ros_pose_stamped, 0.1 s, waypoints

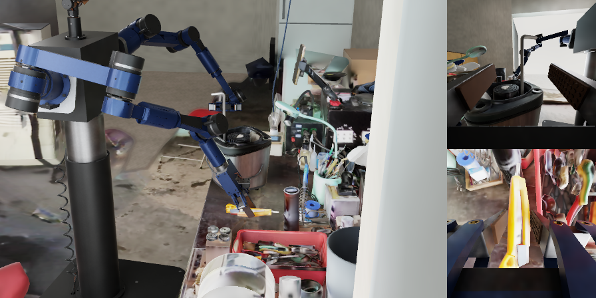R 573 -111 118, 48 18 -86, 10 -98 -15, 35. L 367 400 294, 20 -95 26, -98 -21 0, 74. Camera 857 -1698 969, -21 90 -37, 97 23 0
right_pose: {position: {x: 0.5732, y: -0.1112, z: 0.1175}, orientation: {x: -0.964, y: -0.028, z: -0.249, w: 0.085}}
right_gripper: {position: 0.0352}
left_pose: {position: {x: 0.3672, y: 0.4003, z: 0.2941}, orientation: {x: 0.472, y: -0.385, z: 0.617, w: 0.499}}
left_gripper: {position: 0.0745}

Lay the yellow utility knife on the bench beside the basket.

right_pose: {position: {x: 0.5488, y: -0.0852, z: 0.0552}, orientation: {x: -0.961, y: -0.075, z: -0.236, w: 0.120}}
right_gripper: {position: 0.0180}
left_pose: {position: {x: 0.3676, y: 0.4003, z: 0.2941}, orientation: {x: 0.472, y: -0.383, z: 0.616, w: 0.501}}
left_gripper: {position: 0.0754}
